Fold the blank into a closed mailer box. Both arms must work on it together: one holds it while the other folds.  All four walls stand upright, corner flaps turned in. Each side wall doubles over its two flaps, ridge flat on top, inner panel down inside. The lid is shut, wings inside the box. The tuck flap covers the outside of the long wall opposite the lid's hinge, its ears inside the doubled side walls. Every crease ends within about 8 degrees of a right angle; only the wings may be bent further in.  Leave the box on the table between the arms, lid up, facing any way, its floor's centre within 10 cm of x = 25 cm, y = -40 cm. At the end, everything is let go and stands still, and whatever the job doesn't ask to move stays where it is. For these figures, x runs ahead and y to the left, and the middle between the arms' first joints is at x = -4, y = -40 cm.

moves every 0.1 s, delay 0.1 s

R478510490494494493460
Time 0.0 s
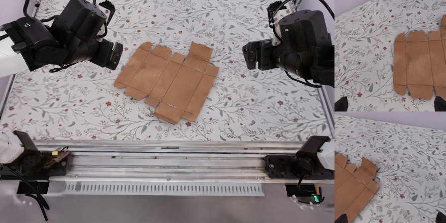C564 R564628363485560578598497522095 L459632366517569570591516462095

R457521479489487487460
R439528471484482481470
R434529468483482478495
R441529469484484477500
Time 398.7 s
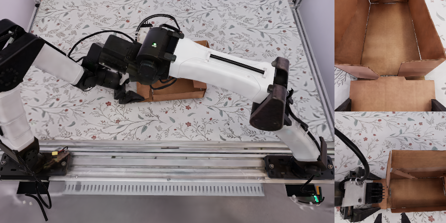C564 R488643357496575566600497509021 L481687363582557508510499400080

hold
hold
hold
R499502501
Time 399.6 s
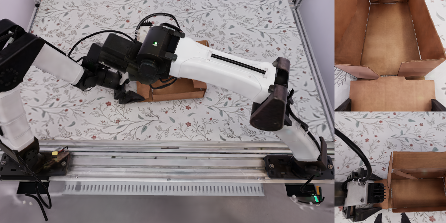C564 R488642357495575566600499509021 L481687363582557508510499400080

R518495495503493501521
R526490492504490502514
R523477493506488507500
R520470494508486510500
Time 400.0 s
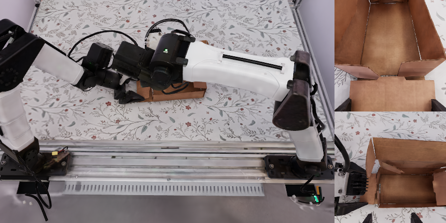C564 R497644354495575566599494514041 L481687363582557508510499400080

R523476494508484509500
R525484494507483506500
R527487496508481506500
R527488498508480507500
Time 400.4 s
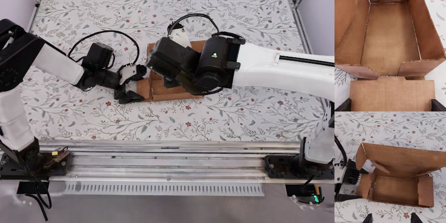C564 R508635350481569570597500526041 L481687363582557508510499400080

R524492501506481506500
R517495506506481506500
R508498509506480506500
R506507508506479505500
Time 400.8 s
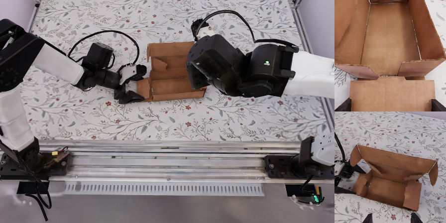C564 R520631350468562571592503539041 L481687363582557508510499400080

R506507508506478505500
R506504508506477506500
R505501508507477507500
R505500508507476507500
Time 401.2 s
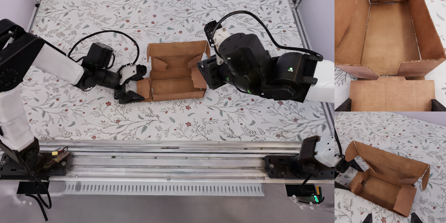C564 R527633353456558569585503552041 L481687363582557508510499400080

R505502507508475506500
R505502506508475506500
R505502505508474506500
R505501504509474507500
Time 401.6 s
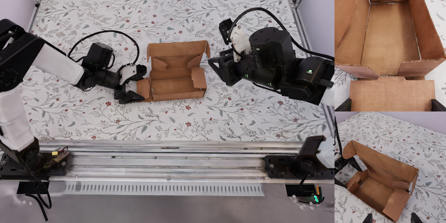C564 R534634357445552565578503563041 L481687363582557508510499400080

R505500503509473507500
R505501502509472507500
R505500501510472507500
R505500500510471507500
